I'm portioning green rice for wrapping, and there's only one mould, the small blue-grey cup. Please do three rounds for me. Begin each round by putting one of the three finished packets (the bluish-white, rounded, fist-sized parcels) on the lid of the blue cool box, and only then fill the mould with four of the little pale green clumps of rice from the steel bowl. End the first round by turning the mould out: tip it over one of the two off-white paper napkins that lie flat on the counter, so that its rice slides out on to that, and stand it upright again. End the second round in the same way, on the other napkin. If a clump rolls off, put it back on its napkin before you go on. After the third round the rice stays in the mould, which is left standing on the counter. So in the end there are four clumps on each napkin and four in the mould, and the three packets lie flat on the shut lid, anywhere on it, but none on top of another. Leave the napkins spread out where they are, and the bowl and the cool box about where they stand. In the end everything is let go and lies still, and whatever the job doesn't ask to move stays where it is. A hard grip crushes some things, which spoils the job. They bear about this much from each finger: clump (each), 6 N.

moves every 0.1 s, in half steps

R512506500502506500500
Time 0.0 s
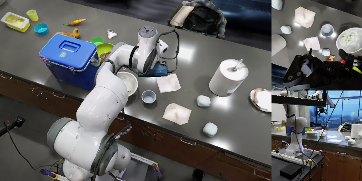C559 R524707402516598514402515509088e459637285

R525512498502512500500
R557528497508530503500
R590542497512546504500
R627562495515564505500
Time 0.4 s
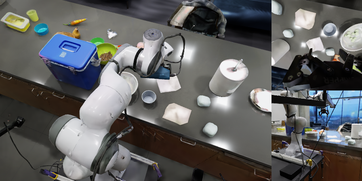C559 R529709401517598514403514520088e460637287

R649576494517576507500
R661582496519582507500
R662586499521586510500
R664582501517586507500
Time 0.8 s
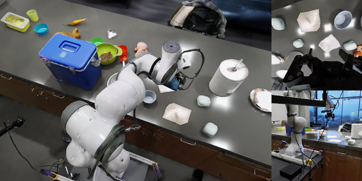C559 R552721398520597516418507557088e465636296

R668578503515588505500
R671574508510588502500
R675576511508588501500
R672574512504588501500
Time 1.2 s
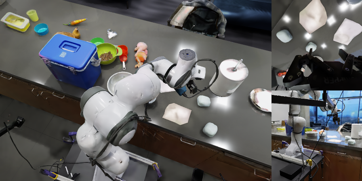C559 R578735395524596511456501590088e477639312

R670574512502586498500
R644564512502580498500
R619554514503576496500
R597552512501552496500
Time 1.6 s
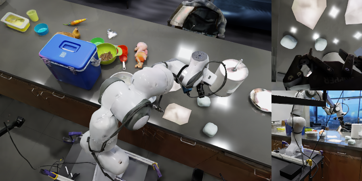C559 R597745395527596502494500600088e488645326

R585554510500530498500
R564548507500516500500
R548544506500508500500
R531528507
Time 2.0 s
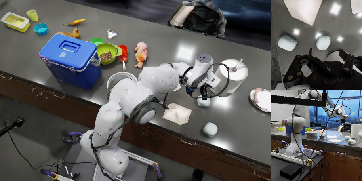C559 R605753395527596498502502600088e494651332

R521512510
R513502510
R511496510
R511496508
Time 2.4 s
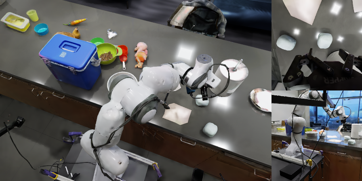C559 R606754395527596498503502600088e495652333

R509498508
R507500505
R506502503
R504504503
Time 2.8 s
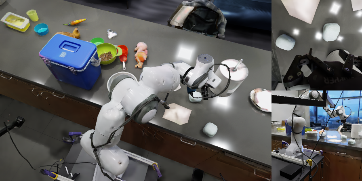C559 R607754396527596498504501600088e496652333

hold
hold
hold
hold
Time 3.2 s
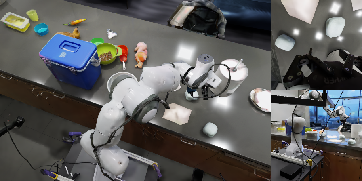C559 R607754396527596498504501600088e496652334

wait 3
R491510507500498500500
R481522515500496500500
R462548534500490500500
R444570545500486500500
R433586552500482500500
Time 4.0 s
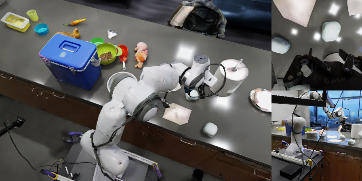C559 R604758401527596500500500600088e496653335

R426590553498480500500
R447586538498486500500
R468578521498490498500
R495574503498494498500
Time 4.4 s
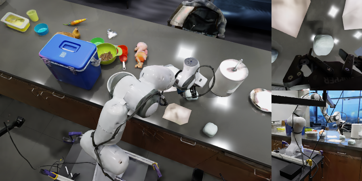C559 R595773410527596503492499600088e497657341

R509572495
R513564492
R513554494
R511532498
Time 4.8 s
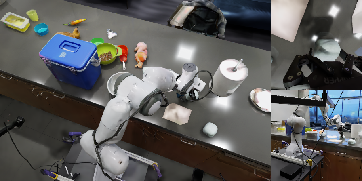C559 R597783409527596502492500600088e500661344

R506514501
R503502505
R501498504
R502498502500496500460
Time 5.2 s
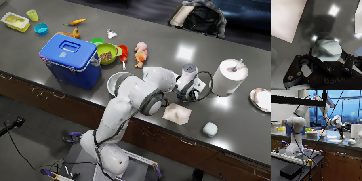C559 R597784409528596503492499600088e500662345

R500500500498496500460
R500500498498496500460
R498500500498498500460
R498502498498498502460
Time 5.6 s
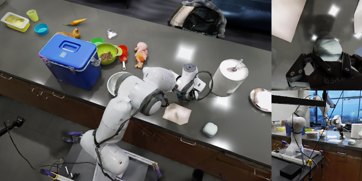C559 R598784410528596503492499600071e500662344

R498502498498498502460
R498502498498498502460
hold
hold
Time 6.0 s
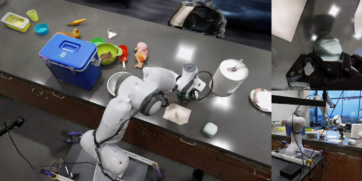C559 R598784410528596503491500600071e501662344

hold
hold
R498484498
R498466498
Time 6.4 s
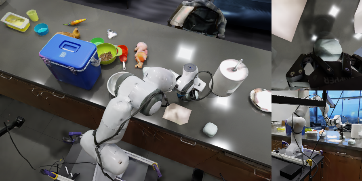C559 R597783409527596502490500600071e500662344

R494416499
R490368500
R459342503502496498490
R426334506502492498490
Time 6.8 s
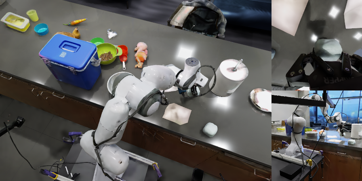C559 R597774411526596502490500600071e498659342

R377358508500484498490
R339386504498478498490
R314410500498474498490
R302420498500474498490
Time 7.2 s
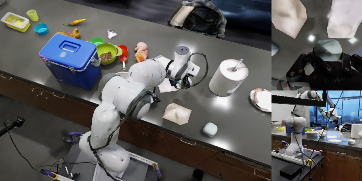C559 R576755418525597506477500597071e486648333

R300420495501476496490
R302416494503478496490
R305414492503478496490
R309414493503478496490
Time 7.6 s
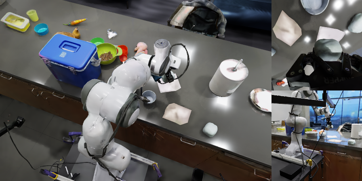C559 R551746423524597509465500594071e476641323

R313414493503478494490
R317416494503478494490
R320418495503478492490
R324420497503478492490
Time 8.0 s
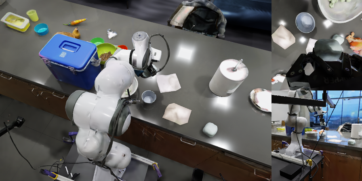C559 R521736427521597512452500588071e468637312

R328420498503478492490
R332422500503478492490
R333422503503478494490
R335422507505478495490
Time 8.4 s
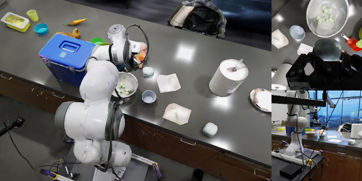C559 R490725430520597515437501578071e462636304

R334422513505478497490
R333420519505476497490
R332424523504472499490
R332426525504468499490
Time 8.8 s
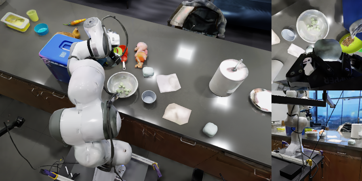C559 R465716433518597519426501568071e459636301

R333432527504474499490
R332436533502478498490
R329444539502482500490
R326448544502486500490
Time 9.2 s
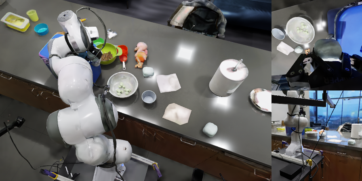C559 R434707436515596522415501553071e457636305

R324454548502486500490
R323454550502486500490
R331458553502484498490
R337460556505484497490
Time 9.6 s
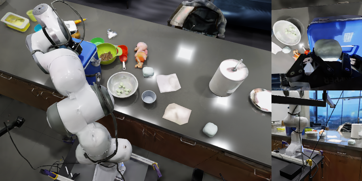C559 R405702439510597523409499542071e453638316

R361470554505486497490
R384480552505488497490
R422506544505496497490
R449526538507502497490
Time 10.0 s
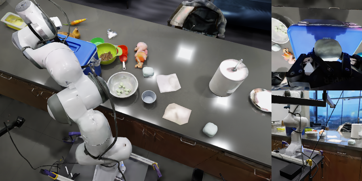C559 R387702444508597523406500533071e449642328

R477536529507506495490
R492534523509506495490
R497514520511506498490
R499498518512506498490
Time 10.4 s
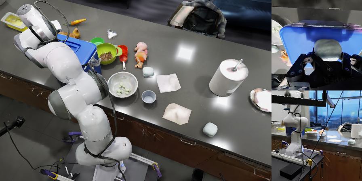C559 R385709445509598520406502533071e448644332

R502488514512506498490
R502484514514506498490
R502484514514506498490
R502484514514506498490
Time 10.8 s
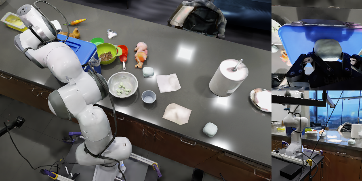C559 R385709446509597522406501534071e448644332

R503488509510504500490
R504492501506502499490
R505494497
R505498495
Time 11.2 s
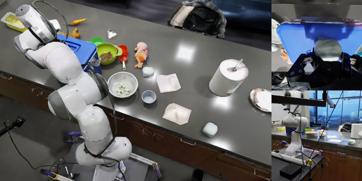C559 R385708447510596525407500536071e448644332

R505500495
R503502494
R502502498
hold
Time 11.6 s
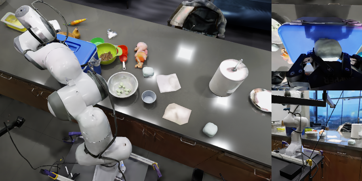C559 R385708447510596526407500536071e448644331

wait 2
R503508496
R504516490
R503522484
R503522480
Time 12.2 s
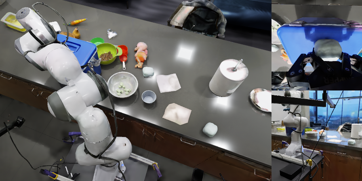C559 R385710446510596526406500535071e448643330

R505514483500502500517
R504506488500502500517
R503500492500500502517
R503498496500500502512
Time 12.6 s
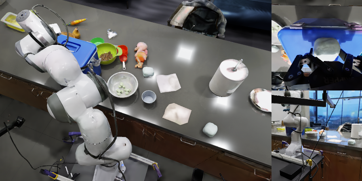C559 R385711444510596526407500536086e448643329

R503502496
R503508496
R501510496
R498508498
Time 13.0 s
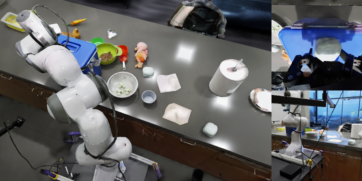C559 R386711444511596527407500536088e448642328

R496504497
R496500497
R496498499
hold
